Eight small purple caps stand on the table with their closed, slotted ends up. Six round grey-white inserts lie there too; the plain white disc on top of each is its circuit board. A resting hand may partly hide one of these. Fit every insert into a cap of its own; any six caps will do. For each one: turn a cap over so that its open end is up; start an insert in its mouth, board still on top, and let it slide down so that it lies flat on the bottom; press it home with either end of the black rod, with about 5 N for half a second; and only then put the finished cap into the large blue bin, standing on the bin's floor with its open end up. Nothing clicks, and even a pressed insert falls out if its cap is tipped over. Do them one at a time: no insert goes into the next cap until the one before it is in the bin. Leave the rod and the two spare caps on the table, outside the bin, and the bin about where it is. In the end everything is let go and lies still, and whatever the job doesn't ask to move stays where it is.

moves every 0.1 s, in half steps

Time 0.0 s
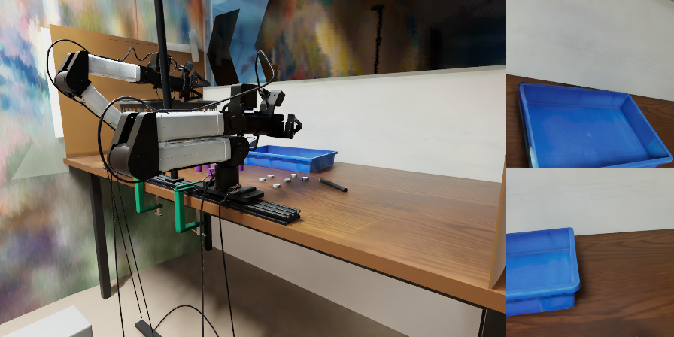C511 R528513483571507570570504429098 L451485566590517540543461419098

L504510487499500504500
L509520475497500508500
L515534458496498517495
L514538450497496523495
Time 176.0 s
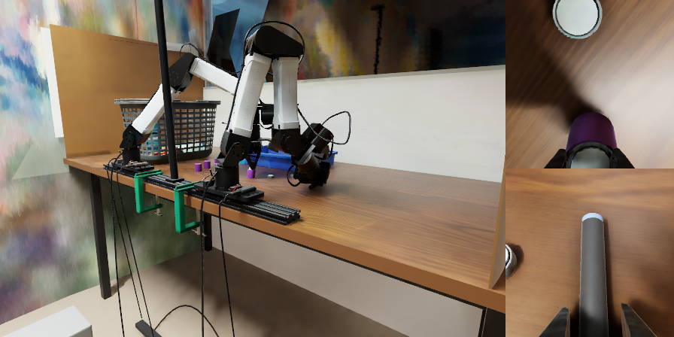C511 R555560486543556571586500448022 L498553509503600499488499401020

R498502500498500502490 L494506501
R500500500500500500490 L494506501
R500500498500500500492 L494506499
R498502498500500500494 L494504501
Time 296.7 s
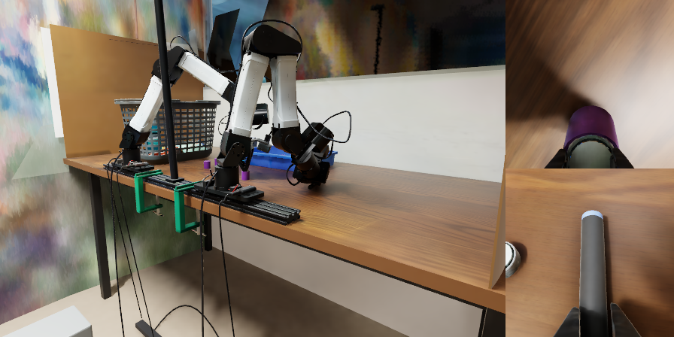C511 R554560486542557571586501448014 L491553503510600498481500402020

hold
hold
R504474500502500498490 L502498500500500500521
R512444502503500494490 L502498500500500500521
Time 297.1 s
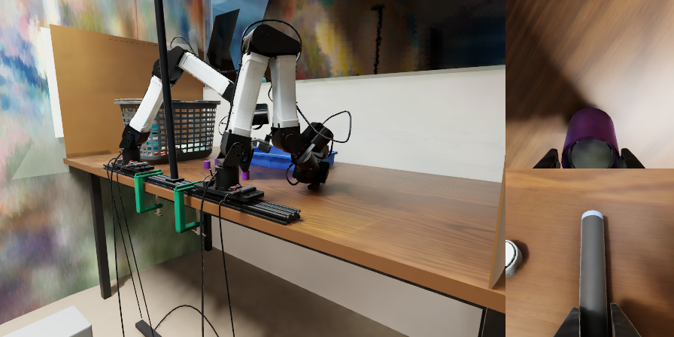C511 R553560486541558570586503448014 L491554503510600498481500402034

R515442504503500490490 L502498500500500500512
R521424505501504494490 L502492500
R519416506499510504490 L502492500
R526396511497518506490 L510458499497500492500
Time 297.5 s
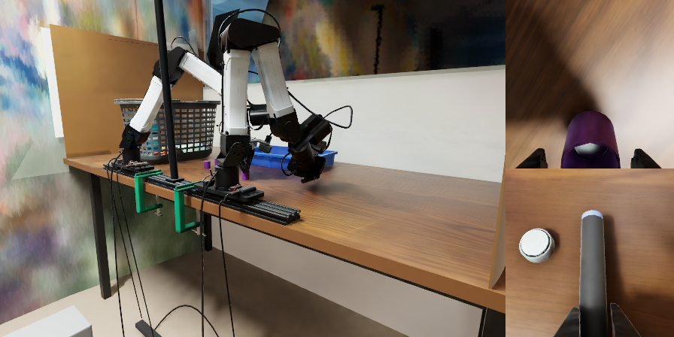C511 R548555485534565567584511446014 L492554503510600498481500402040

R532386514497524506490 L522422497496500486500
R516398514494528515490 L509404509496498486500
R508408513492530519490 L495396523498496484500
R500414516492534519490 L473412542498494486500
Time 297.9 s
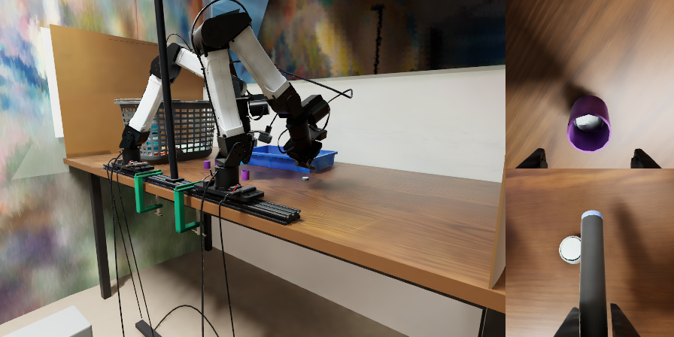C511 R543547486527577558575521437014 L492544503513599497481499402040

R494418517492536519490 L461434557499492488500
R486424518493536521490 L439468574501488494500
R484428518495538521490 L427492578502486498500
R482432520495538521490 L427502576501484496505
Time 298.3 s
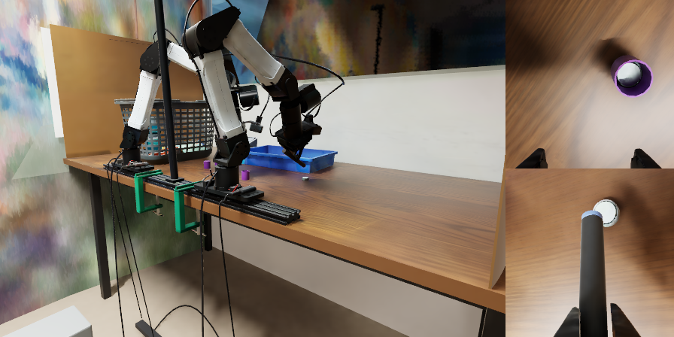C511 R533542487516587546560528425014 L484540512516599498486500401041

R479434523495538523490 L429500575503484494505
R477438525495540523490 L429502573503482492505
R473442528495540525490 L431506573503480492500
R469450528495540527490 L429510573505478491500
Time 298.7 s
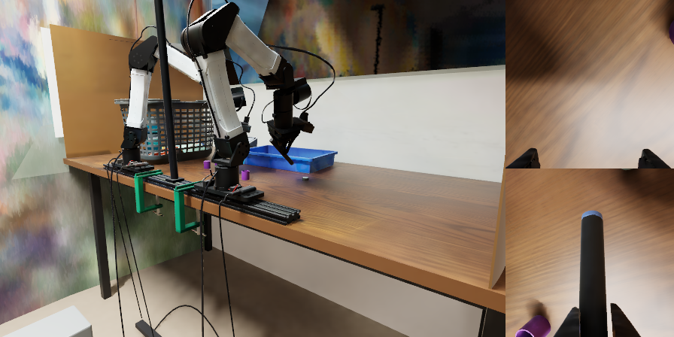C511 R523538489504593536541531414014 L475541523520598500496500400047

R465456529496540529490 L427512574505476491500
R463460529494538529490 L426510572505476489505
R460462531494538531490 L430506571504476487505
R458462535496538531490 L432506571504476487500
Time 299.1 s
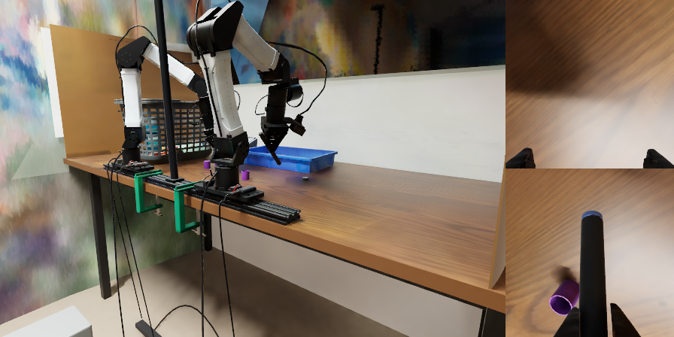C511 R514536490493596527522528407014 L466543532526597503507501400051

R454460536498538532490 L432506569505476489500
R450460538498536534490 L435508561505478489500
R448460539499536536490 L440508554504478487500
R445460541499534536490 L447510545502478488500
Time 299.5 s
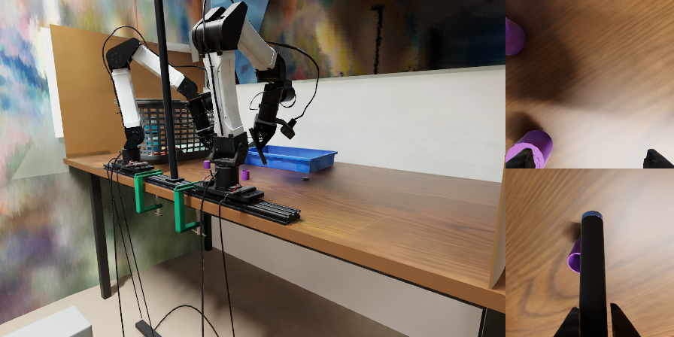C511 R502534493476595521499521402014 L458543544533594510522502402051

R443460541499534536490 L452512538503478490500
R445464541499534536490 L457514528501480490500
R452470536500532534490 L462514521501482492500
R466474531501526526490 L468512514499484494500
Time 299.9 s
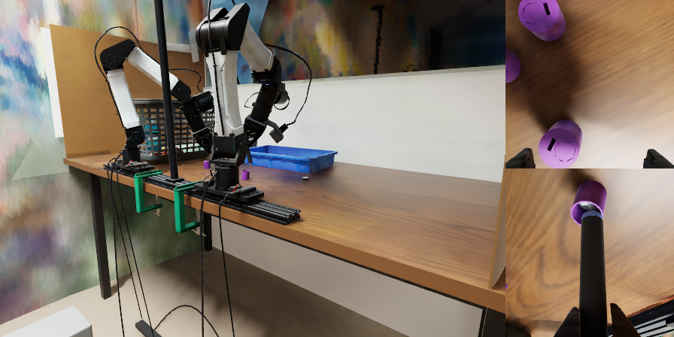C511 R492533496462590521480514403014 L453545548537592514530503404051

R479480527503520522490 L471512514499482492500
R489488522503518522490 L471514514499480492500
R497496521502512516490 L471516514499480492500
R502500518501508510490 L473516511499482494500
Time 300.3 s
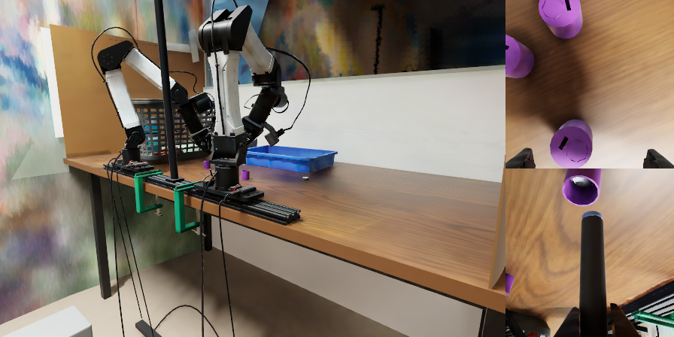C511 R489534497454587520472507404014 L452546550540590517535502406051

R506500515503504506490 L475514509500484496500
R510498517 L477516507500486496500
R510500517504502501490 L475518509500486496500
R510496515 L475520509500486498500
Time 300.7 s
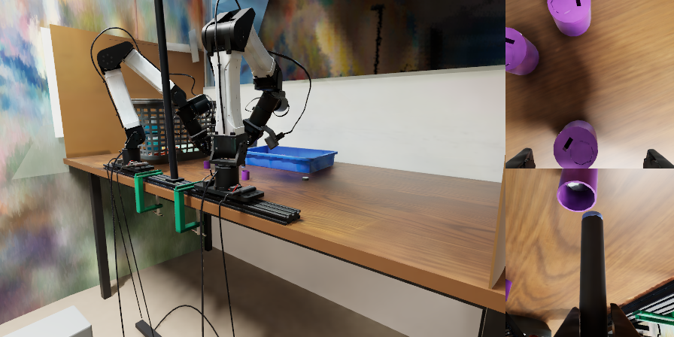C511 R489536498452586518471504404014 L451548550541589518539501408051

R510492515506502499490 L477520507500488498500
R510486515510502499490 L478516505500490498500
R510486515510502499490 L476516505498490500500
R510486515510500499490 L478512505498492500500
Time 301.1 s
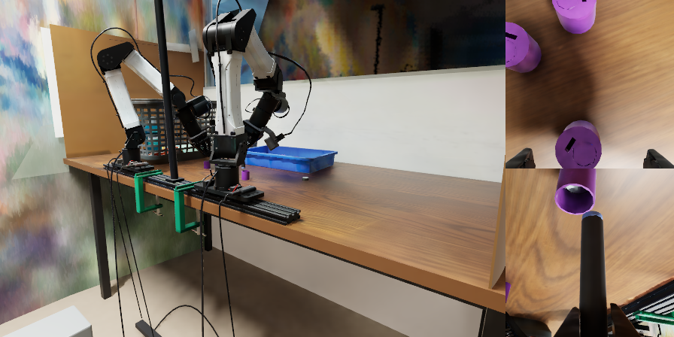C511 R489536498452586518471503404014 L451549551542589518540500408051

R510486513510500499490 L480510504500492500500
R510486513508500499490 L480510502500492500500
R507488511508500497490 L480510502500492500500
R509488511508500497490 L484508502500494500500
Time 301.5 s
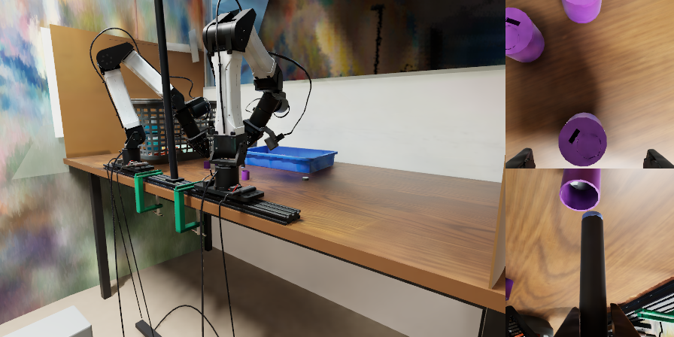C511 R489536498451585519470504405014 L449550551541589519542500409051

R507490509506500497490 L492502503
R505492505 L496500502
R502494504
R502496502
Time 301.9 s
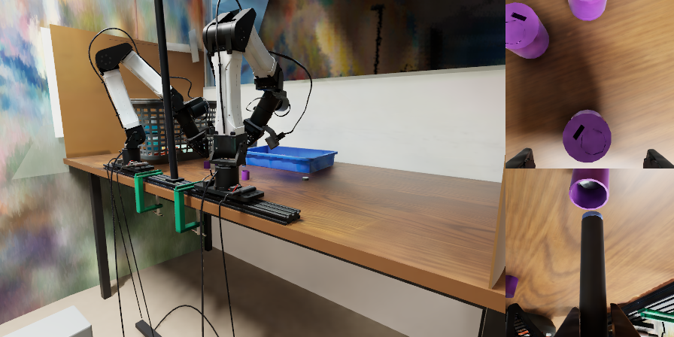C511 R490535499452585520470506405014 L449550551541589519543500410051

R502496502
hold
hold
hold
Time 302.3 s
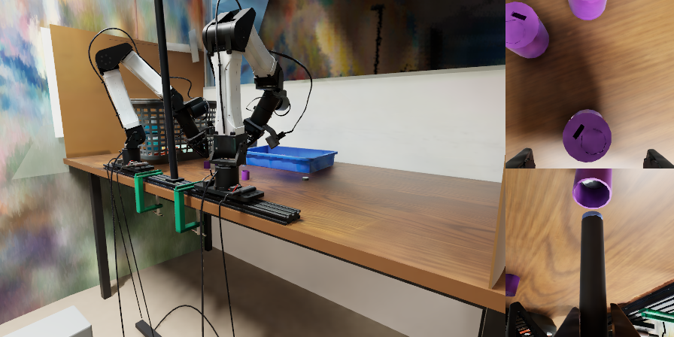C511 R490535500452585521470507405014 L449550551541589519543500410051

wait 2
R504506500498500500490
R506512499496502500490
R508514501
R506520501494502503490
R504526500491502505490
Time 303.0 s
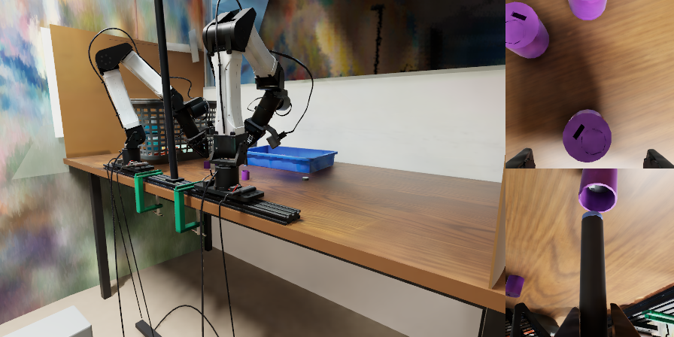C511 R491535500452585522470507405014 L449550551541589519543500410051

R502524500491500505490
R500522500493500505490
R500518500494500503490
R500516498494500503490
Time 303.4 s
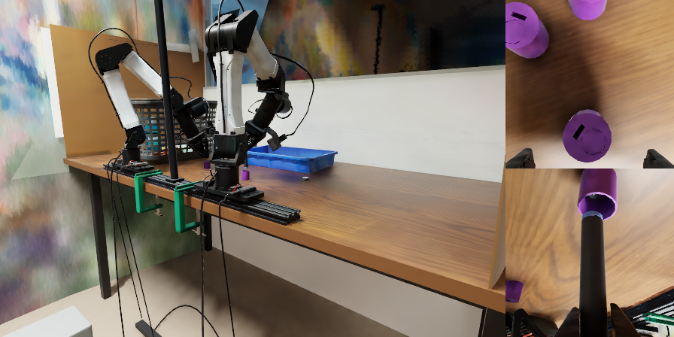C511 R491537500452585521469506405014 L449550551541589519543500410051

R498514496492500503490
R498514496492500503490
R498514498494500503490
R498514498494500503490
R498512496
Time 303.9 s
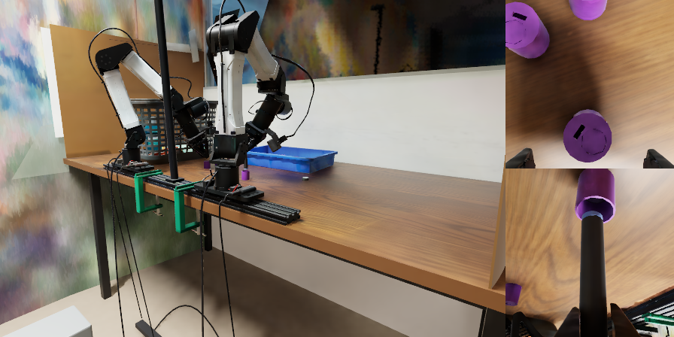C511 R491538500451585519469504405014 L449550551541589519543500410051

R498508498
R498504498
R500504498
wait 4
R500506498498500500490
R500510498496500502490
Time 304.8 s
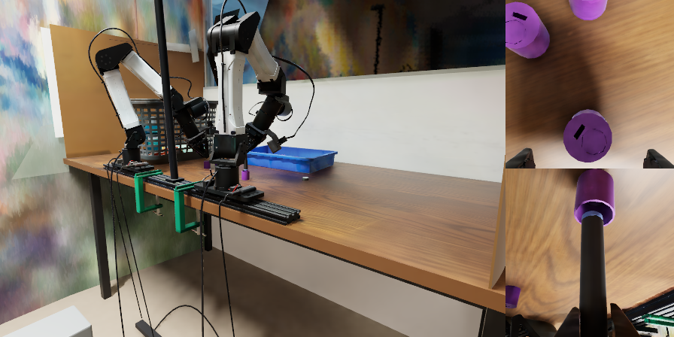C511 R491539500451585519469503405014 L449550551541589519543500410051

R500514498
R500514500496500502490
R498516500494500503490
R498518498494500503490
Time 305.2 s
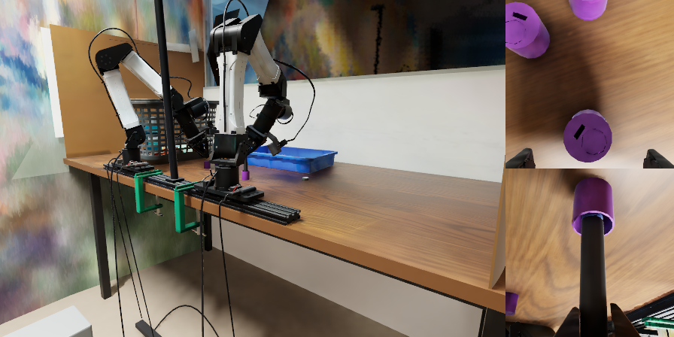C511 R491541501449585517469500405014 L449550551541589519543500410051

R500520500494500503490
R500522500494500503490
R501524496492502503490
R501520494492502503490
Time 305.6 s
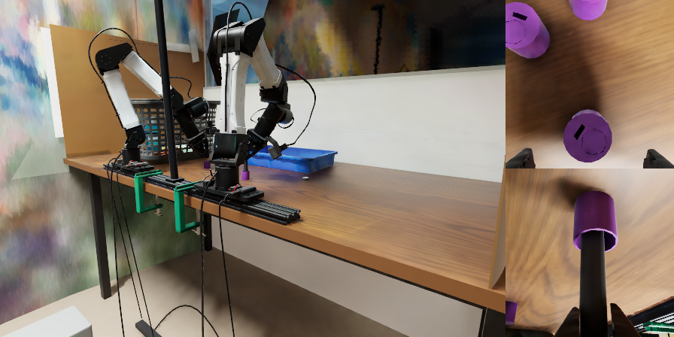C511 R492544501448584515469498405014 L449550551541589519543500410051

R501518492492502503490
R501522492491502505490
R503528492489502505490
R503532490486502504490
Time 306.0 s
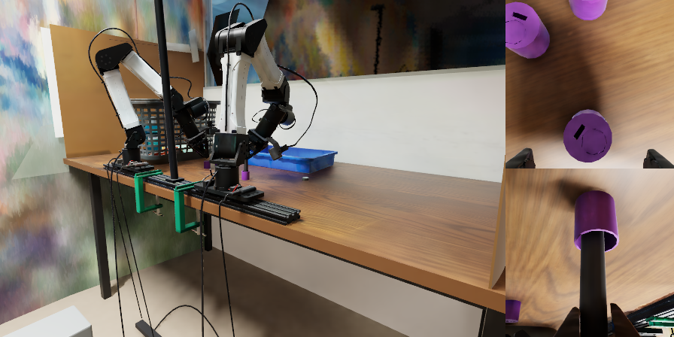C511 R492544501446583516467496406014 L449550551541589519543500410051

R501532490488500501490
R500534488488500501490
R500534488488498500490
R500532486490498499490
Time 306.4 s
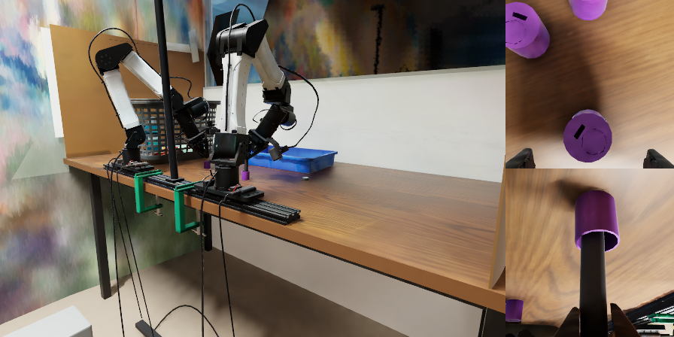C511 R492544502445582516466495406014 L449550551541589519543500410051

R498534486490496497490
R498534486490496497490
R498532486490498497490
R498532486490498497490
R498532486490496497490
R498532486490496497490
R498532486490496497490
R498532486490496497490
R498532486490496497490
R498532486490496497490
R498532486490496497490
R495518489493494495490
R489502489499492492490
R489490489501492492490
R488480487505492489490
R490468485507496489490
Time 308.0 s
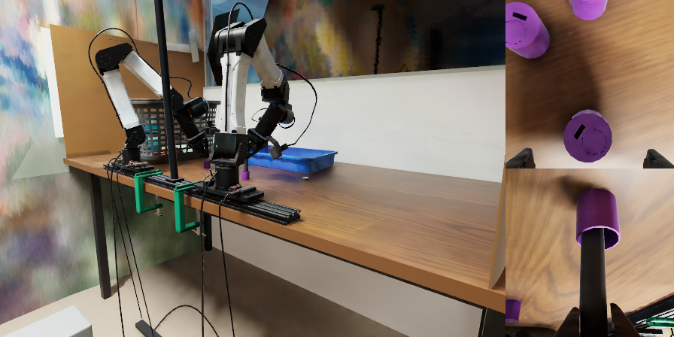C511 R492543502448584516468498405014 L449550551541589519543500410051

R490460485511496489490
R488456481511496491490
R485456478509498493490
R493454477509492489490
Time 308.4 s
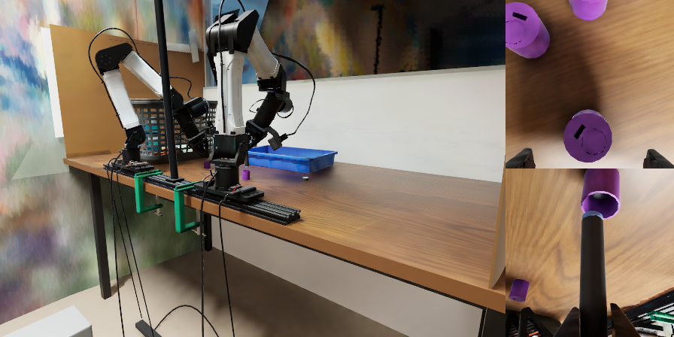C511 R492535501452585522468507405014 L449550551541589519543500410051

R501452476508488483490
R521466471511478472490
R541474471518472464490
R552488465521468459490
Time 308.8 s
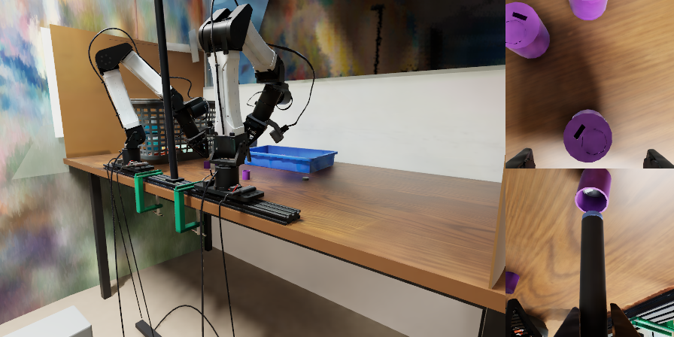C511 R494531497459588523478515404013 L449550551541589519543500410051

R557498459521466457490
R553510453517464456490
R550520451515462456490
R550520451515462456490
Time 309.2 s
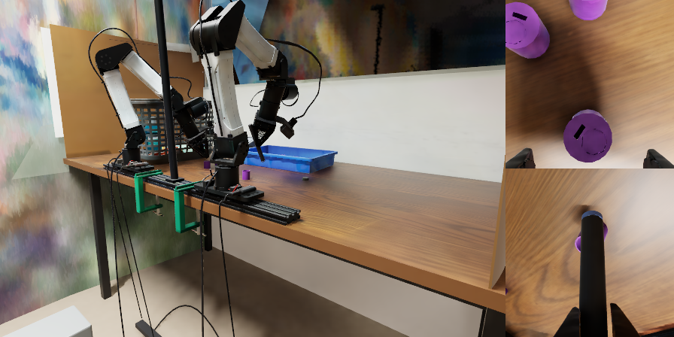C511 R502532493473592528495527404013 L449550551541589519543500410051

R550520451515462456490
R548520452514460454490
R548520452515460456490
R546520452513460456490
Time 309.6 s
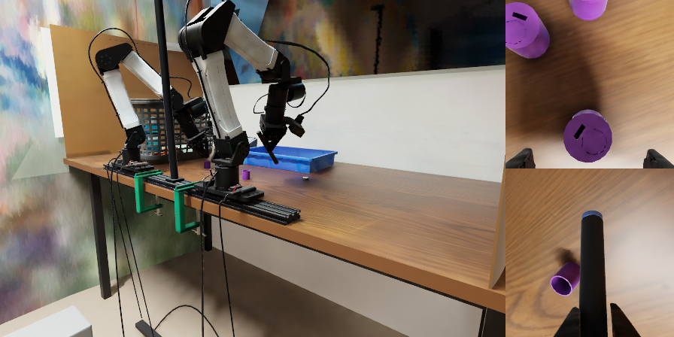C511 R513535486490593535519537409013 L449550551541589519543500410051

R545520454513460456490
R541520455513458456490
R539520457513458456490
R535522461515456458490
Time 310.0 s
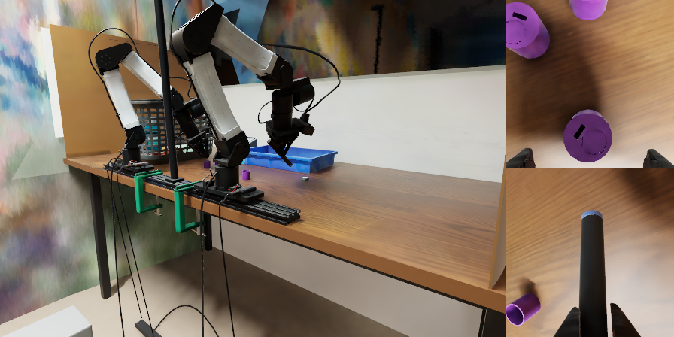C511 R523538479506591542541536416013 L449550551541589519543500410051

R532524466517454458490
R528526468517454460490
R525526473517454460490
R521526477519452459490
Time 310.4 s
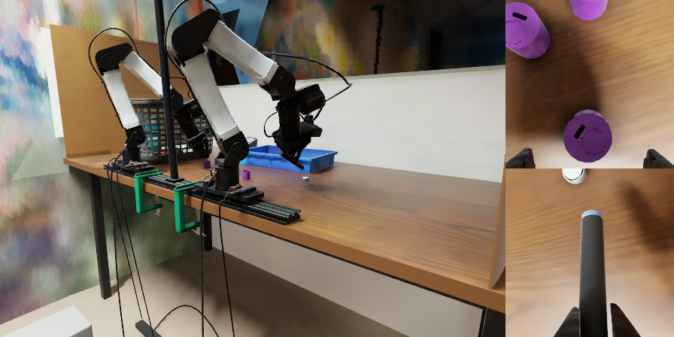C511 R531542474517585550559532426014 L449550551541589519543500410051

R518530480519452461490
R512538482519452461490
R510540487519452461490
R503540494521452461490
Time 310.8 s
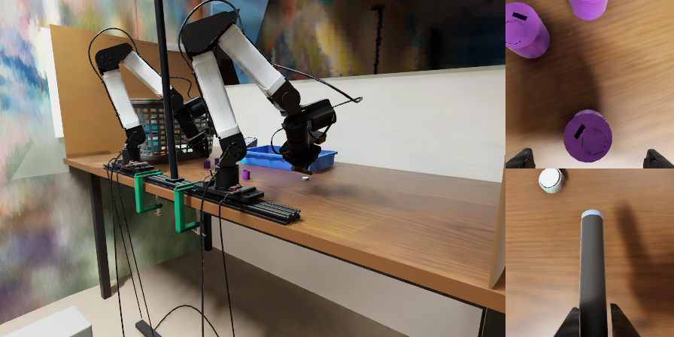C511 R539549469525575561578522442014 L449550551541589519543500410051

R498538500521454461490
R489532505523456461490
R483526510523456461490
R479520513524460463490
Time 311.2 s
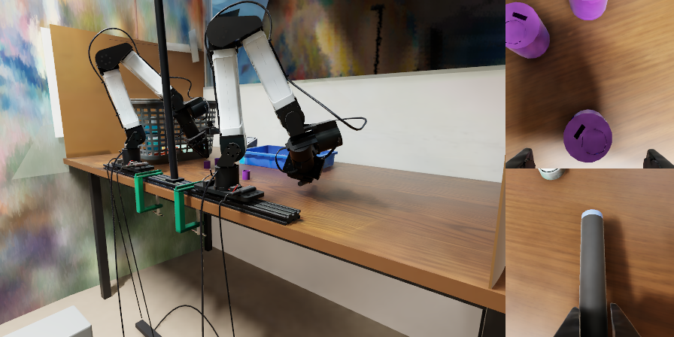C511 R541556468526565572591509459014 L449550551541589519543500410051

R480514515524462463490
R480508515519472475490
R481506512514482484490
R485504510509490491490
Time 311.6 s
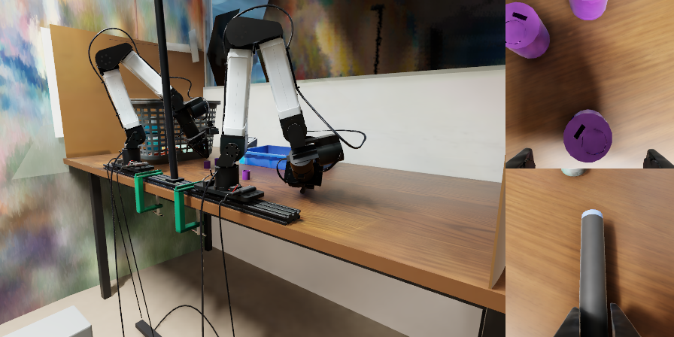C511 R541558469524557578596499471014 L449550551541589519543500410051

R483508508508494497490
R483510506508496501490
R483512506508498503490
R483506506508498503490
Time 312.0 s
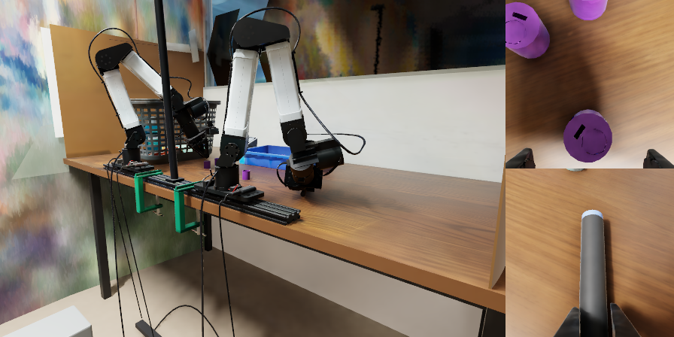C511 R541560469524556579596497473014 L449550551541589519543500410051

R483504506506500503490
R482504504505500505490
R480504504503500506490
R482504504503500506490
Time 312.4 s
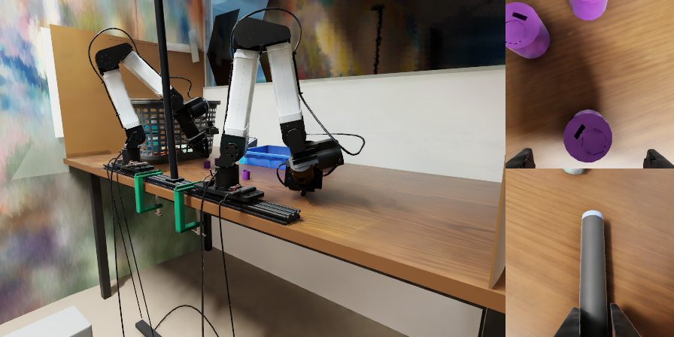C511 R541560469525555580596496473014 L449550551541589519543500410051

R482504504503500506490
R482504504503500508490
R482504502503500508490
R488504501
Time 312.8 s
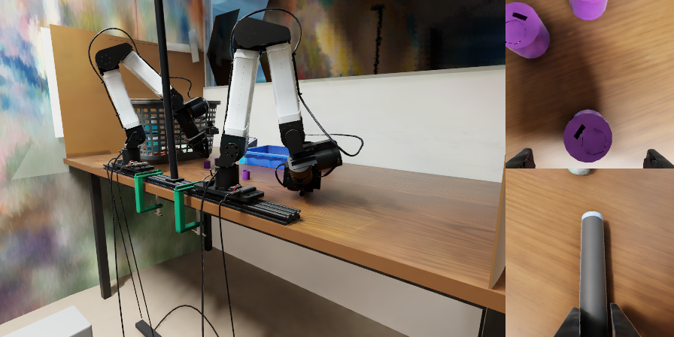C511 R540560470524554580596497473013 L449550551541589519543500410051

R492502501
hold
hold
R500500500500500502526
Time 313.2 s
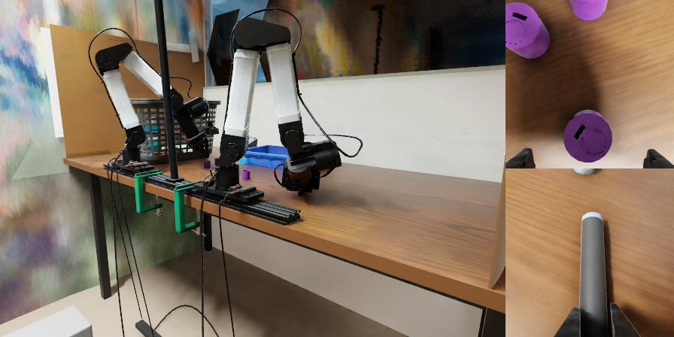C511 R539560470524554581596498473013 L449550551541589519543500410051

R500500500500500500526
R504500500500500498518
R508500497
R518474498497500492500
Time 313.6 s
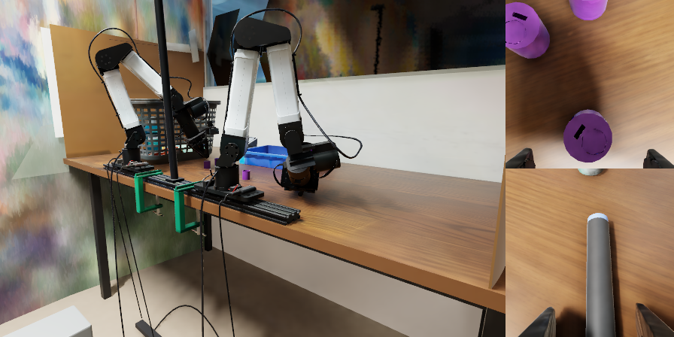C511 R538560470522554581596500473038 L449550551541589519543500410051

R530446498496500486500
R534414502496500484500
R539388507498502480500
R513400523498504484500
